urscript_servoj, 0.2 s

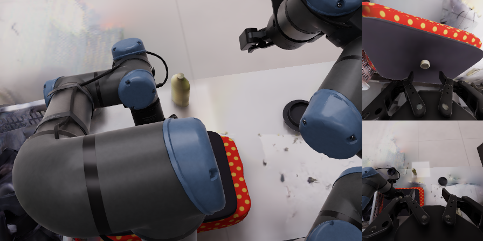R joints -44 -55 -111 -85 70 43, 377 -159 600, 46 -1 -89, -2 -100 1, 78. L joints -87 -98 -120 -81 84 -11, 330 84 260, -48 -13 -87, 26 -97 1, 73. Camera -125 100 1213, 50 -8 -86, -16 -99 0
servoj([-0.7732, -0.9613, -1.9310, -1.4795, 1.2295, 0.7419]) # right
rq_move(28) # right
servoj([-1.5192, -1.7034, -2.1027, -1.4173, 1.4669, -0.1969]) # left
rq_move(42) # left

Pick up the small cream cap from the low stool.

servoj([-0.8076, -1.0122, -1.9162, -1.4590, 1.2714, 0.7584]) # right
rq_move(55) # right
servoj([-1.5210, -1.7164, -2.1314, -1.3737, 1.4728, -0.2024]) # left
rq_move(82) # left
